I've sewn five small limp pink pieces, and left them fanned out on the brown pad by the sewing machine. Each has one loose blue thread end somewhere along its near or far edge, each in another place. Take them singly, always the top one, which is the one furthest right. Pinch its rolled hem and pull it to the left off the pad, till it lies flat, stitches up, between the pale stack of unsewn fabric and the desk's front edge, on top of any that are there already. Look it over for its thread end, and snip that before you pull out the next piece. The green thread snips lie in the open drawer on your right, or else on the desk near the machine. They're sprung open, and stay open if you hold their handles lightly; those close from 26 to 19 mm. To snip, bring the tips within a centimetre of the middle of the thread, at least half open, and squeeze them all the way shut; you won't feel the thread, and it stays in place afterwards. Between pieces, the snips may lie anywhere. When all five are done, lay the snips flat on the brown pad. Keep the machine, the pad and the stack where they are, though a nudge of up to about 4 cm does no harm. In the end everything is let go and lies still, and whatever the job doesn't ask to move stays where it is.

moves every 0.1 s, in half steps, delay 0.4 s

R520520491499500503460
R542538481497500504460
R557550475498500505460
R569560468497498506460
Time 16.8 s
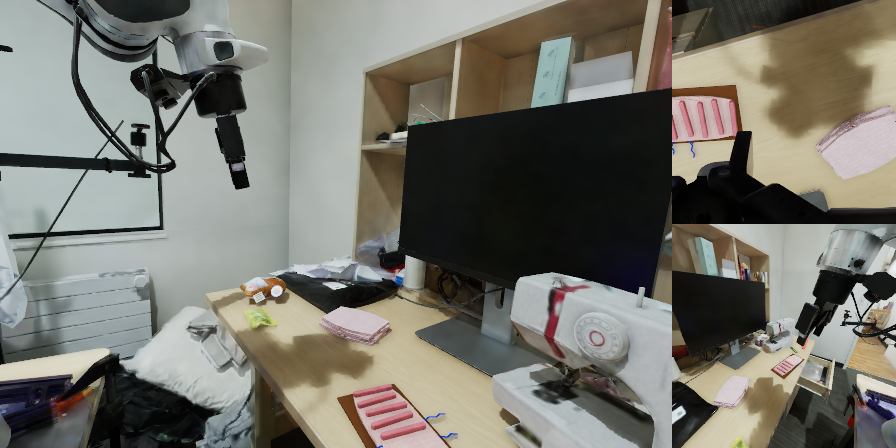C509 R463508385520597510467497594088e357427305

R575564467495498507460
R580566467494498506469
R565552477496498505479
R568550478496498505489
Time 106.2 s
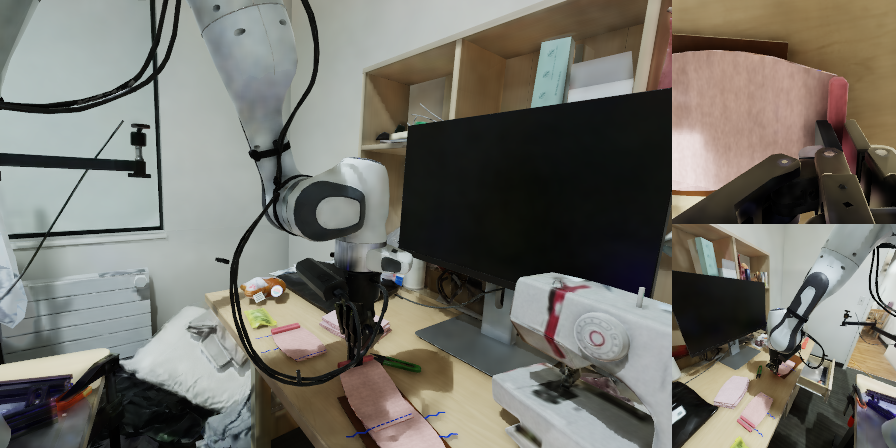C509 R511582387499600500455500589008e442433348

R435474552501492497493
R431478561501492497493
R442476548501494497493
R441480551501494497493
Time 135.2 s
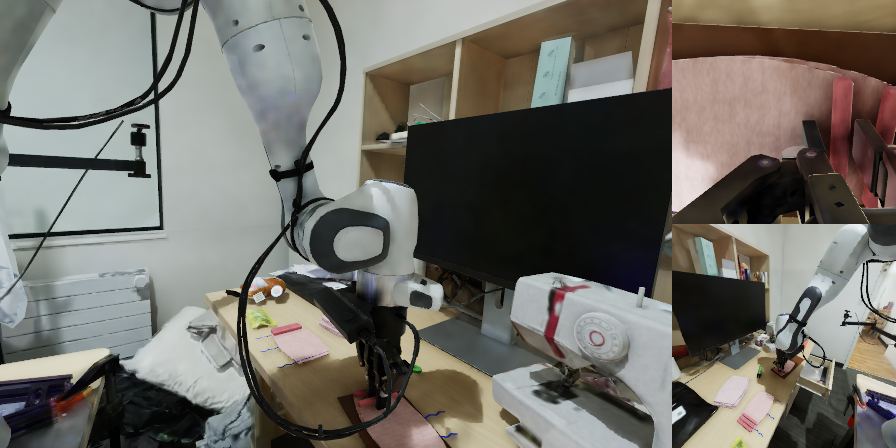C509 R521591372500600500458500591023e450439343

hold
hold
R500504500500500500478
R500504500500500500478
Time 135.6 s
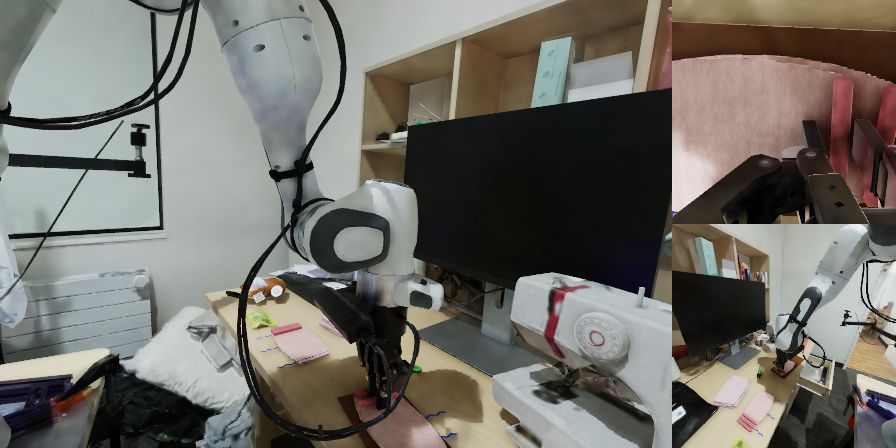C509 R521591372500600500458500591023e451439343

R500504500500498500481
R497504502501498502491
R496506500501498502493
R496504500501498502493
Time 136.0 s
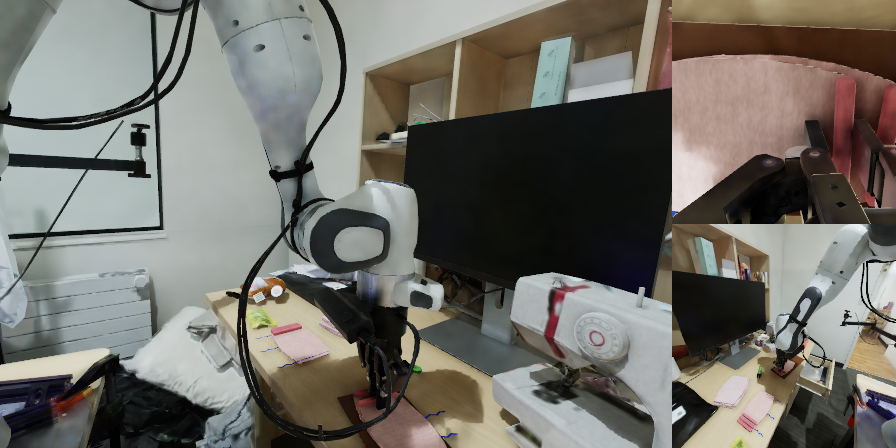C509 R522590372500600500459500591010e451439343

R497504502501498502493
R497504502
R497504502
R497504502
R497504502
R490474508
R484442516
R467432539
R450422558499494503493
R432420568499494503493
R419434573499494503493
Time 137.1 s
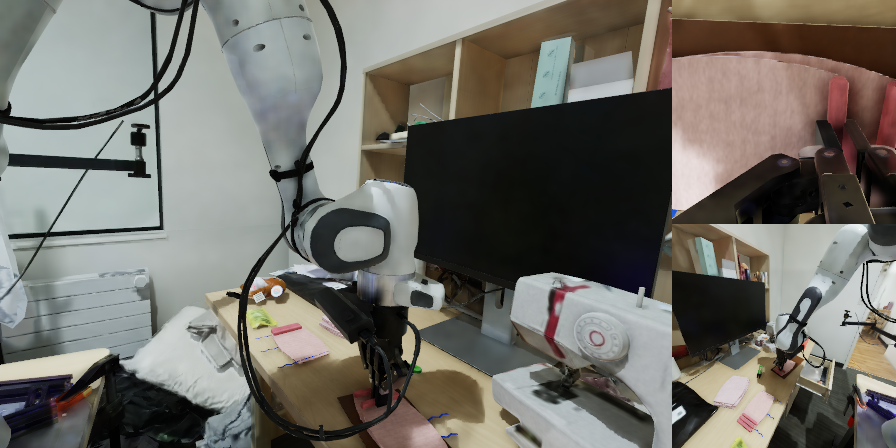C509 R522590372500600500458500591008e450438343

R414448571497494502493
R412460568497494502493
R430466546497496502493
R433470544497494502493
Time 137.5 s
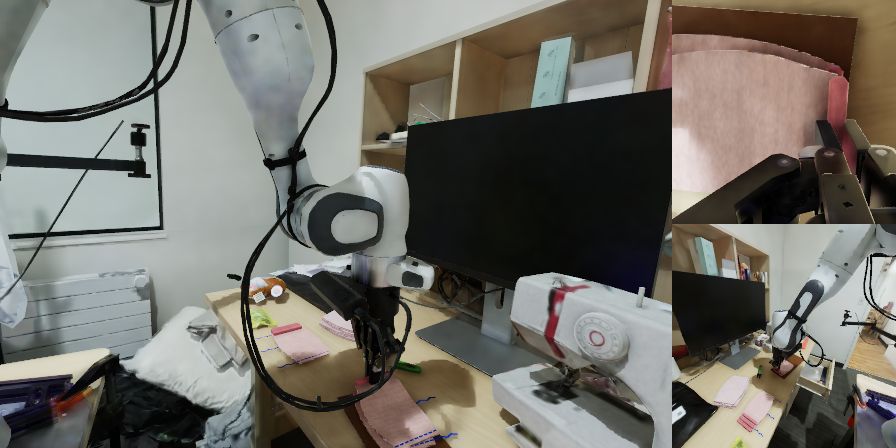C509 R517584382501600501455499589008e446435345

R435470548498494501493
R429470558497494499493
R439470546
R437472551497494499493
